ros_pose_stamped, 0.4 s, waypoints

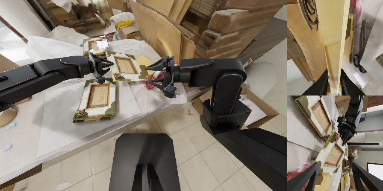R 445 -4 204, 27 90 -35, 28 27 92, 60. L 573 190 148, 57 -73 -37, -13 36 -92, 20. Base. Camera 217 24 438, 50 -1 -86, 0 -100 2
right_pose: {position: {x: 0.4451, y: -0.0042, z: 0.2045}, orientation: {x: 0.197, y: 0.797, z: 0.571, w: 0.026}}
right_gripper: {position: 0.0595}
left_pose: {position: {x: 0.5726, y: 0.1898, z: 0.1479}, orientation: {x: -0.223, y: 0.797, z: -0.520, w: 0.212}}
left_gripper: {position: 0.0198}
base: {forward: 0.0000, left: 0.0000, turn_left: 0.000}

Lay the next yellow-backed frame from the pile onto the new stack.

right_pose: {position: {x: 0.4442, y: -0.0043, z: 0.2022}, orientation: {x: 0.198, y: 0.798, z: 0.569, w: 0.025}}
right_gripper: {position: 0.0598}
left_pose: {position: {x: 0.5255, y: 0.2218, z: 0.1595}, orientation: {x: -0.191, y: 0.805, z: -0.530, w: 0.188}}
left_gripper: {position: 0.0057}
